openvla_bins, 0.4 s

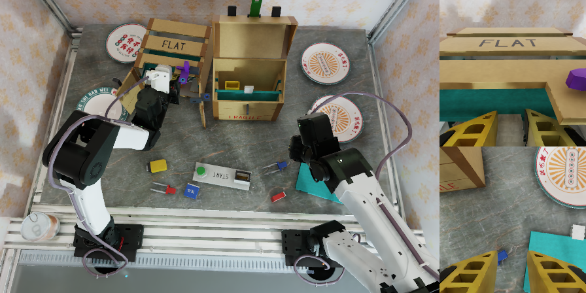R 231 -3 749, 7 -19 98, 99 17 -4, 28. L -160 -231 862, 19 -87 47, 98 17 -8, 25. Camera 844, -1 -32 -95

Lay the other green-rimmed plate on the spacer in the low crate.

128 128 128 128 128 128 75 118 156 115 127 124 132 107
